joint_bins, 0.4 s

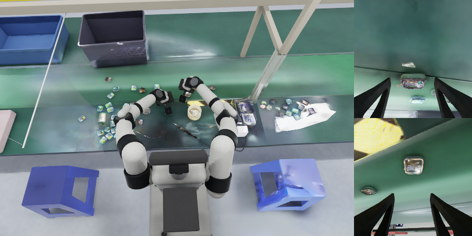R joints -46 14 -42 -66 -77 -30 -67, 613 -99 79, 39 -17 -91, 40 92 0, 54. L joints -53 16 -66 -61 -66 -22 -53, 569 73 17, 38 11 -92, -26 97 1, 66. Camera -181 8 1202, 46 -1 -89, -5 -100 -1

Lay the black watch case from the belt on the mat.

128 128 128 128 128 128 128 154 128 127 128 130 128 126 129 72
